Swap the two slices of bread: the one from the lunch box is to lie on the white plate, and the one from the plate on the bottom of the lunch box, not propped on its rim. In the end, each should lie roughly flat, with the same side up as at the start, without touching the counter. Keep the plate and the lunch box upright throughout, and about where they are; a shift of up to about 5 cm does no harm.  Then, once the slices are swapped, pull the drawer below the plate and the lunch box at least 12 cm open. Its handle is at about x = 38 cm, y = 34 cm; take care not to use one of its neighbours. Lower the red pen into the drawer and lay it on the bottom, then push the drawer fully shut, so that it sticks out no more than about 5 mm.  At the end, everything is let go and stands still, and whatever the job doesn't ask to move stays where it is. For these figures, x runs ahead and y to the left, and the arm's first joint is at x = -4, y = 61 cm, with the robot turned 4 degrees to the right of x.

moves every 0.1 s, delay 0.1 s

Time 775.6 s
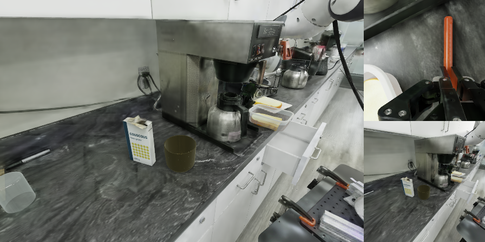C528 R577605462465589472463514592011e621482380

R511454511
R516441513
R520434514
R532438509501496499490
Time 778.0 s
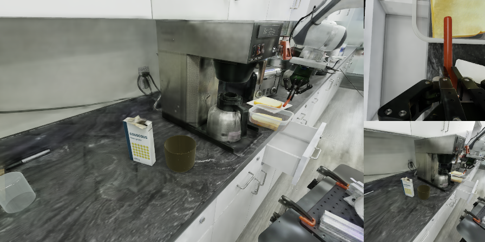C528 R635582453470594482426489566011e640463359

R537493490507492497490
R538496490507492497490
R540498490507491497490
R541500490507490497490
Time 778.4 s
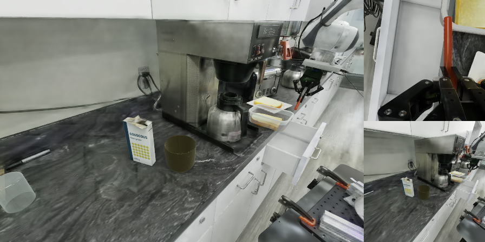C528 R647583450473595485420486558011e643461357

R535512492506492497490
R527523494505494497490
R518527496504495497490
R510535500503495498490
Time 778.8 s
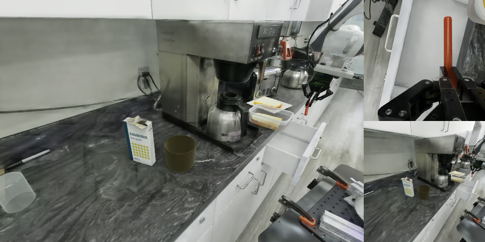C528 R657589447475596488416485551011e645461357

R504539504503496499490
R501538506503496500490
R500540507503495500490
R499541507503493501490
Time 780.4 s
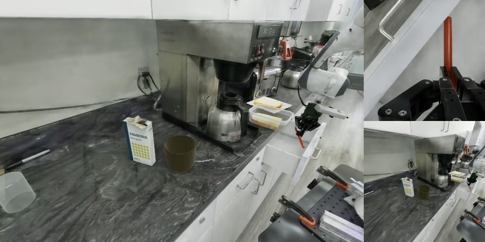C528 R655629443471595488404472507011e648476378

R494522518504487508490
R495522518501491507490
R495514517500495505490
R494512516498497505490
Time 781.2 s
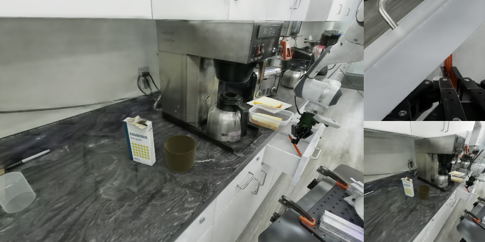C528 R653642443465592482408462490011e653488387

R498503512498498503490
R498503511498497503490
R499504511497497503490
R499504510497497503490
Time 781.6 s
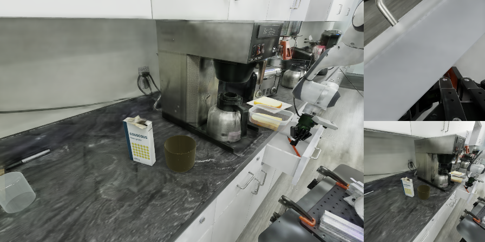C528 R652645443463591480409461490011e653490389

R500503511498498502490
R501502510
R501501510
R501500510
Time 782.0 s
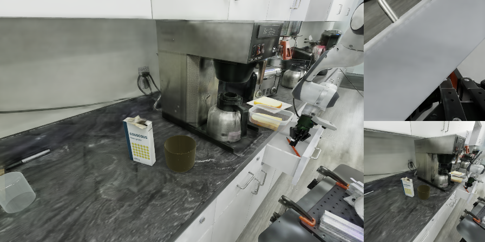C528 R652646443462590477409459490011e654492390

R501500510
R501500510
R501500509
R501499507
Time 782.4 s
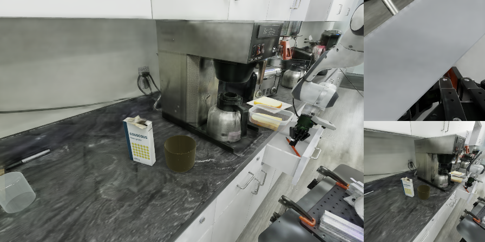C528 R652646444462590477410459488011e654493390

R500498504
R499497502
R498497500
R498497499
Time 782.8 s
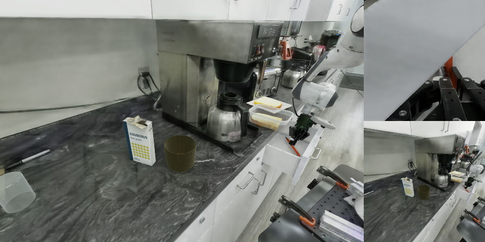C528 R652646446462590477410459488010e655494391

R498497498
R499497498
R499498498
R500498498
R500498499
R500498499
R500498499
R500498499500500500514
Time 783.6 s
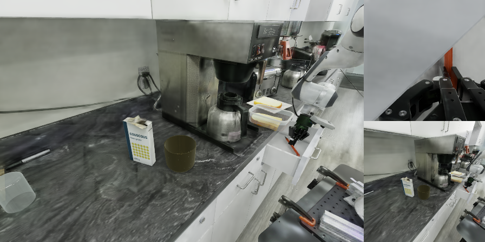C528 R652646446462589477410458489011e655494391

R500498499500500500511
R500498499500500500511
R500498499
R500499498
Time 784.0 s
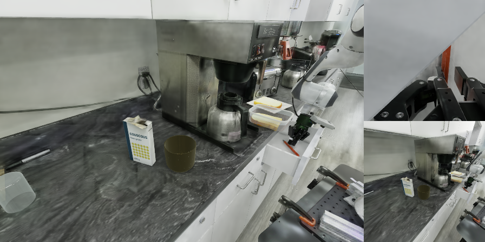C528 R652646446461589477410458489022e655494391

R500499498
R500500498
R500500498
hold
hold
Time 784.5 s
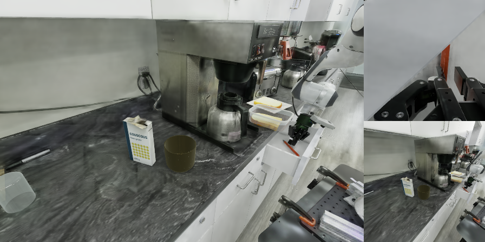C528 R652646446461589477410458489021e655494390

hold
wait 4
R502486502504502498500
R503472503509504496500
R504457503512505495500
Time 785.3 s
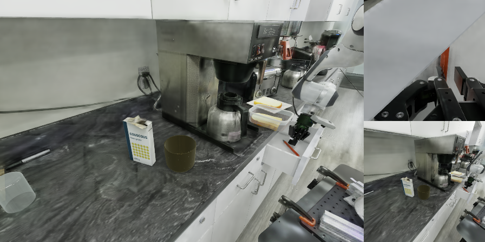C528 R652645446462590478409459489021e655492389

R502446502513506496500
R500433500512504501500
R500426498510501505500
R504423492510498509500
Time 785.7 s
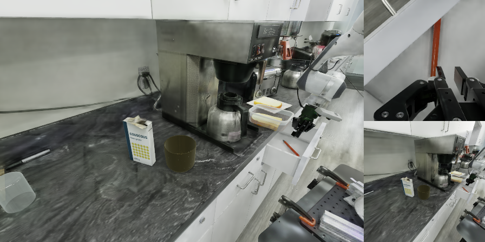C528 R654630448465593489407463490021e654480381

R508423486509495512500
R516443475510494513500
R522463467512494513500
R522481466511495511500
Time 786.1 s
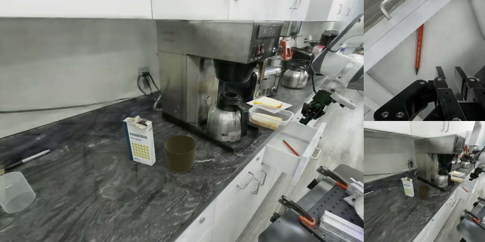C528 R657610444457590494411456484021e655469368

R523493464511495511500
R524498465512496510500
R525499465512496510500
R519498476510497507500
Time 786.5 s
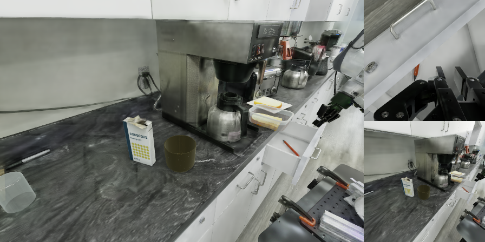C528 R665608432448586500417450477021e659465360

R520500477511497507500
R520502477512497508500
R520503478512497508500
R515516484512499508500
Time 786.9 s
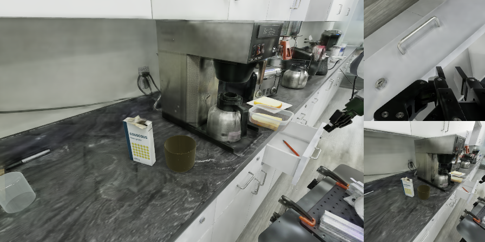C528 R670609424443582504420446473021e662464357

R509530494512501508500
R503534501510501507500
R499544506509502506500
R499549510508502506500
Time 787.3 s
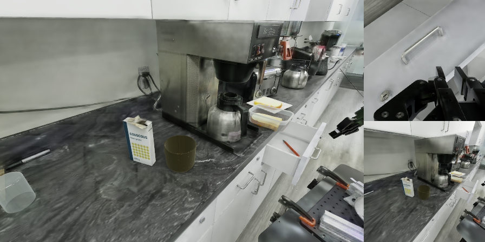C528 R673614417437576512424443469021e667467359

R501544513508502504500
R502541517506501502500
R501537520506500500500
R500528523505500499500
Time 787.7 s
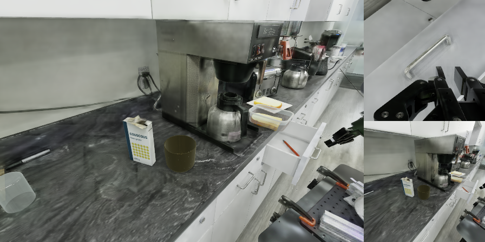C528 R671624416433573516427440468021e672472365

R499521524505500499500
R499514524504500499500
R499510523504500499500
R498509523504500499500
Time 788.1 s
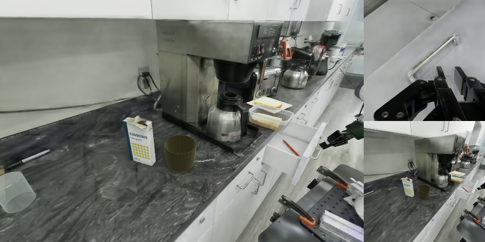C528 R668629419433572516427440468021e674476368

R496509524504500499500
R493509527503501499500
R490509529503501498500
R483509536503501499500
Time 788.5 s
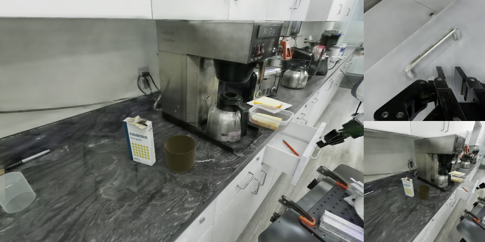C528 R666629421433572517427440467021e673477369

R475508544
R468508550
R464508554
R462508556
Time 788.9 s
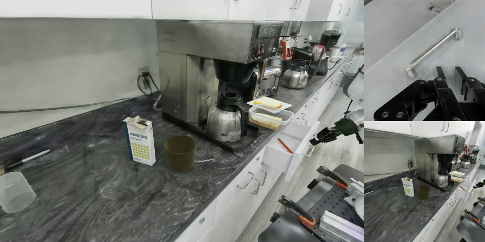C528 R661629426433572517427441466021e671477371

R462508555
R473508544
R476508541
R480508537
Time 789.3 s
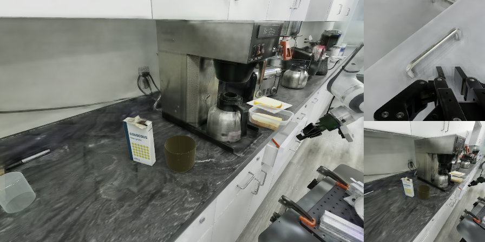C528 R650629438433573517427441465021e667479375

R485508532
R486508532
R486508532
R486508531
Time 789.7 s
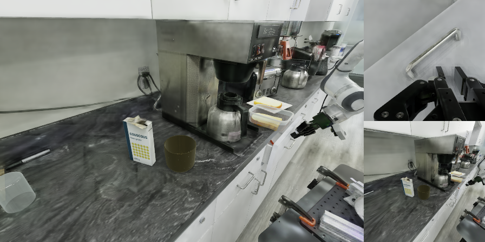C528 R646629442433573517427441465021e666480377

R488507529
R489507528
R490507527
R491507526
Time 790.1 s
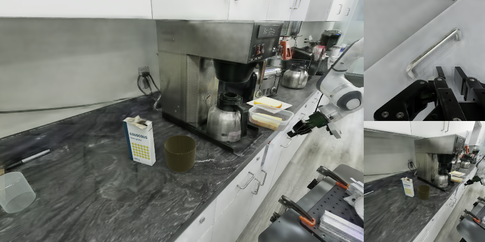C528 R643629445433573517427441465021e665481378

R491507526502503500500
R490507527502503500500
R491507526
R492507525
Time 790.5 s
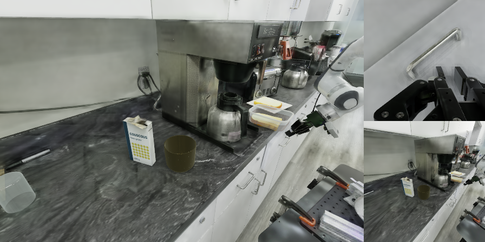C528 R642630446433573517427441465021e664481379

R494507523
R495507521
R496507520
R497507519
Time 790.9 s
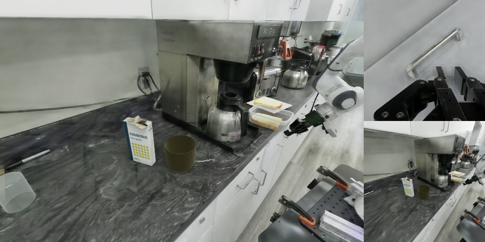C528 R641630448433573517427441465021e664482379

R497506518
R497504514
R499502508
R500501503
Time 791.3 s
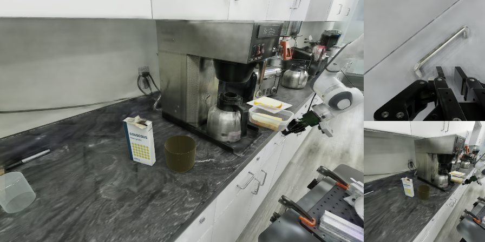C528 R640631452434572519426442466021e664484381

R499498501
R499497501
R499497501
R499497501
R499497501
R499497501
R499497501
R499497501
R499497501
R509491491500499500525
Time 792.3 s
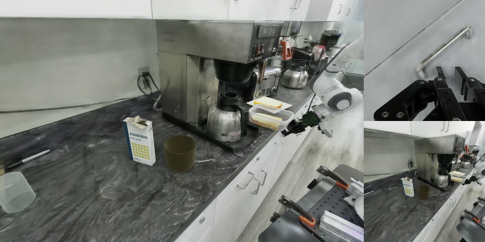C528 R640632452434573519426442466021e664484381

R518486481500499500525
R522483476500499500522
R528478464501498500514
R532475452501497500505
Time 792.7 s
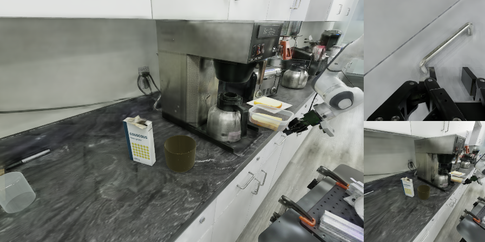C528 R642631453434573521426442467041e664484381

R527478451500496499500
R515474446504493497500
R503471444507490494500
R489466441511487491500
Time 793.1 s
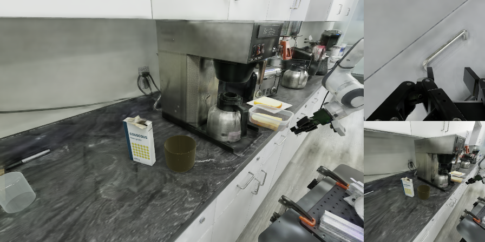C528 R649625447435573522425444464047e665478375

R482462441514486488500
R477460441517486486500
R476460440518486485500
R476461439518486484500
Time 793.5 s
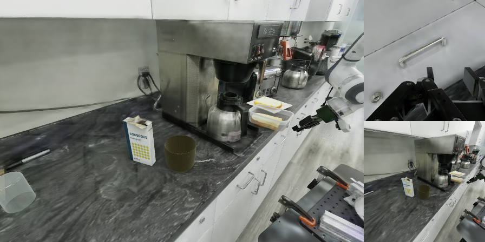C528 R643616438438574525426456449047e659468365

R477462439518485484500
R477465445516487485500
R478469451514488486500
R477477465510492489500
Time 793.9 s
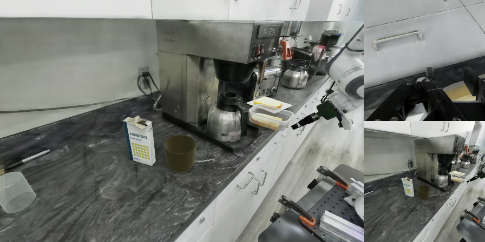C528 R633606428443576531430474434047e650459351

R476485477506494492500
R482493487503496494500
R488498494502497495500
R494502498501499496500
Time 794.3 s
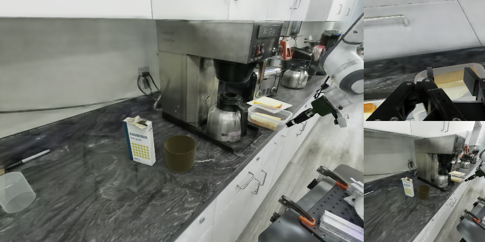C528 R623601426446577533432483429047e643456342

R496503502500499497500
R500503500
R500505501
R500506501
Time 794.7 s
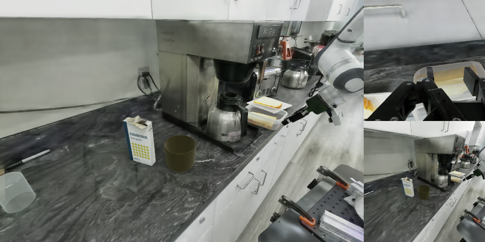C528 R620600428446577534433485428047e642456342

R500507501
R502507498
R502507498
R503507498
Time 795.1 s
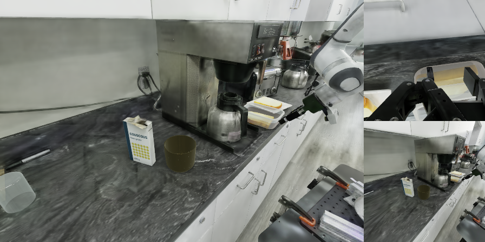C528 R618600431446577533433485427047e642456344

R502506498
R502506499499501497500
R503506498499501497500
R505506496
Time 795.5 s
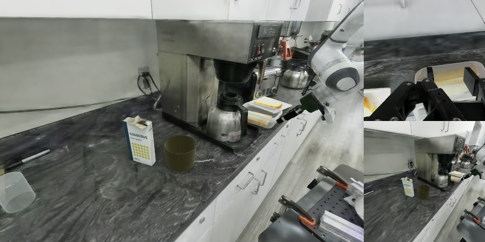C528 R616600432446577534433485427047e642457345

R507506493
R509506492
R509506492
R508505492
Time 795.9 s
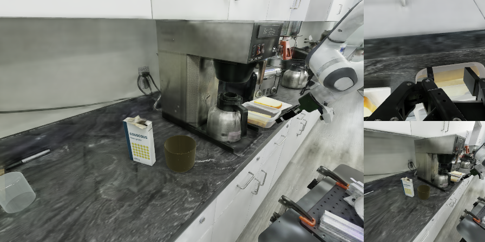C528 R616600433447578534432485428047e642457346

R506504492
R504502493
R503501495
R503499497
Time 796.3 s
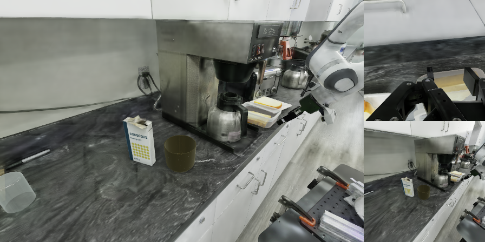C528 R617602432448579533432485428047e642457346

R502498499
R501498500
R500497500
R500497500
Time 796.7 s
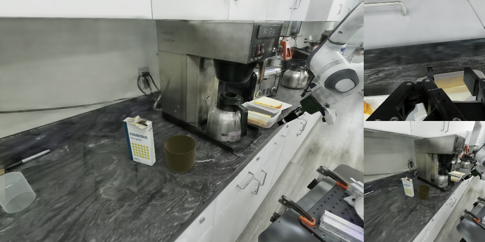C528 R617602431448579533431485429047e642457346

R500497500
R500498499
hold
hold
R508488491
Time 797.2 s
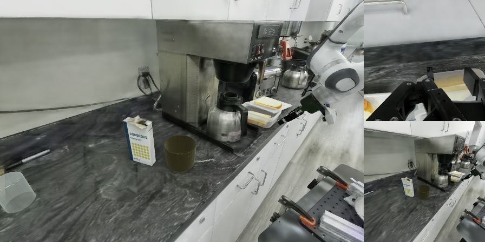C528 R618602431449579533432486428047e642456345

R516477483
R522465476
R525457472
R526453469500503502500
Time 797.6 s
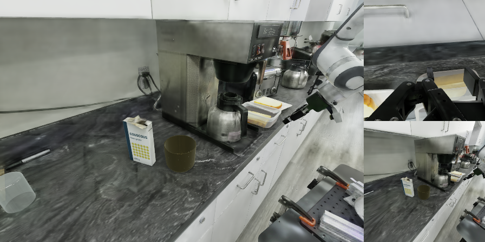C528 R622597428448579532434487426047e641455338

R526453468500503502500
R517465475499503502500
R509478484499503501500
R502489492
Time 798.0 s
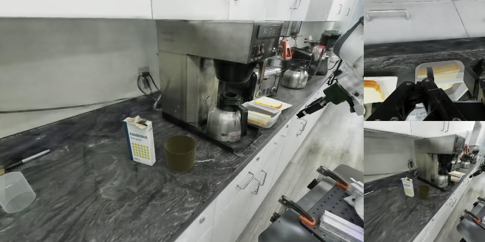C528 R630586420448579533433487427047e637453320

R500496497
hold
hold
hold
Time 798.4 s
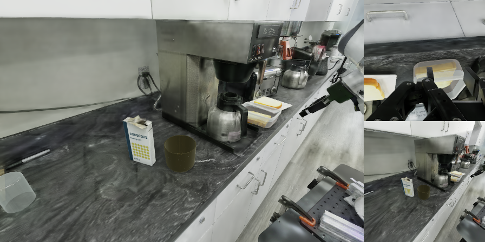C528 R630584418448579533433487427047e636453316

R500499502
R500499502
R500499503
R500499503
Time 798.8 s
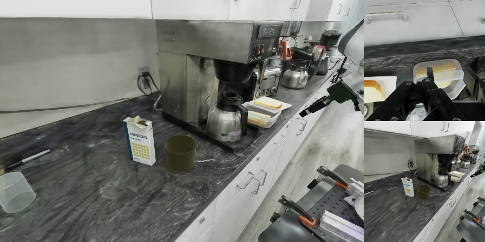C528 R630584418448579533432485428047e636453316

R499499503
R499499502
hold
hold
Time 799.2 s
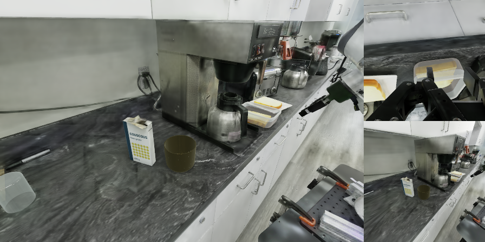C528 R630584419448579533432485428047e636453316

hold
hold
hold
hold
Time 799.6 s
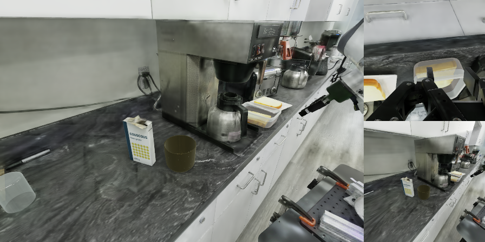C528 R630584419448579533432485428047e636453316

hold
hold
hold
hold
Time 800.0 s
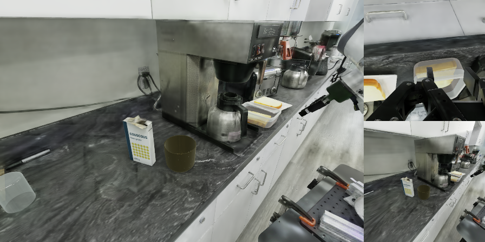C528 R630584419448579533432485428047e636453316

hold
hold
hold
hold
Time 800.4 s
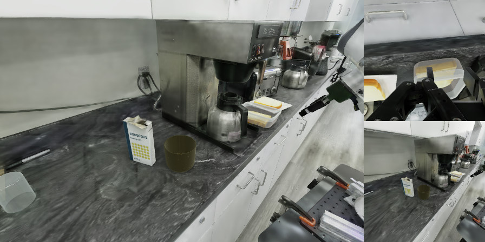C528 R630584419448579533432485428047e636453316

done
